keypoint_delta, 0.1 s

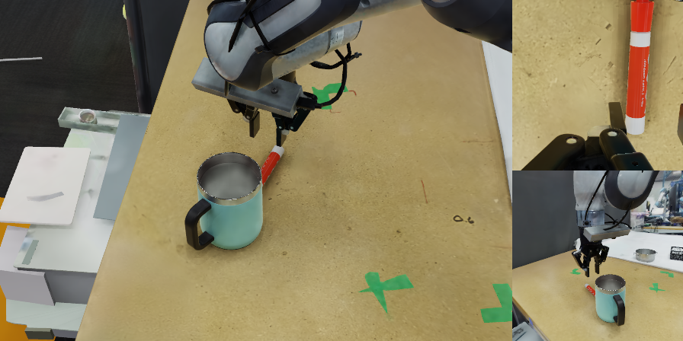R 14 766 785, 1 100 4, -91 -1 42, 38. Camera 860, 0 73 68, 100 0 0

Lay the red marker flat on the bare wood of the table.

R498508505493499493501500490
